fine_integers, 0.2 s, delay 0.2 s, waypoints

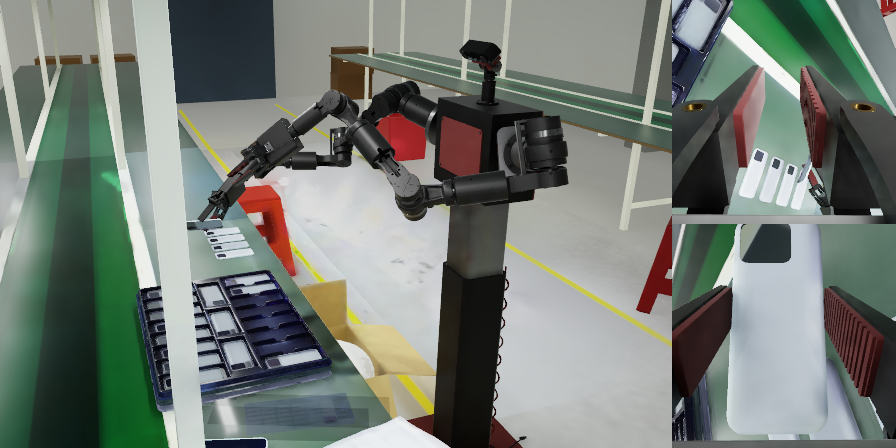R 721 -534 78, 72 46 -53, -25 -53 -81, 54. L 686 -74 367, 66 -42 -63, 31 -61 73, 22. Camera 1025 1675 871, -32 -88 -34, -94 34 0
72091,-53369,7824,-20974,7486,-7634,5375,68623,-7437,36675,22328,7441,7127,2230

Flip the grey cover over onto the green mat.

69144,-62229,6119,-24796,5635,-8894,4786,68619,-7427,36662,22303,7473,7120,2380
